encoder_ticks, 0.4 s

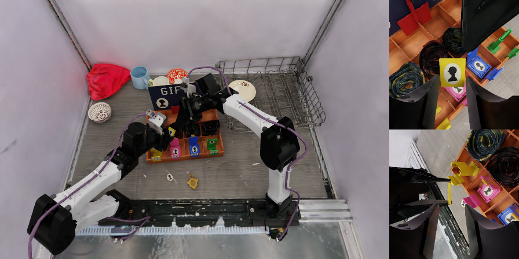R joints 35 112 95 -33 -43 21, 307 68 198, -2 83 -55, 50 -47 -72, 35. L joints -32 57 30 4 8 0, 271 116 171, 71 -58 -39, -61 -79 5, 33. Camera -167 -5 978, 50 1 -87, -1 -100 -2
2441,3319,3126,1668,1557,2285,35,1688,2696,2390,2092,2137,2050,33

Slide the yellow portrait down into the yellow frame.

2448,3322,3129,1678,1549,2290,34,1687,2699,2396,2091,2136,2051,0
